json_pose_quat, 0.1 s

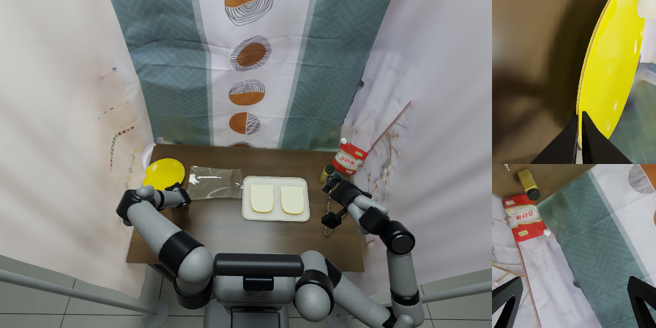R 278 -272 429, 77 0 -64, 34 84 42, 89. L 447 353 44, 65 43 -63, 52 35 78, 3. Camera -120 32 1186, 53 -1 -85, 0 -100 1
{"right": {"position": [0.278, -0.272, 0.429], "rotation": [0.409, 0.255, 0.868, 0.121], "gripper": 0.089}, "left": {"position": [0.447, 0.353, 0.044], "rotation": [0.204, 0.426, 0.796, 0.378], "gripper": 0.003}}

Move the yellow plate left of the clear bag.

{"left": {"position": [0.447, 0.358, 0.060], "rotation": [0.220, 0.418, 0.777, 0.417], "gripper": 0.000}}
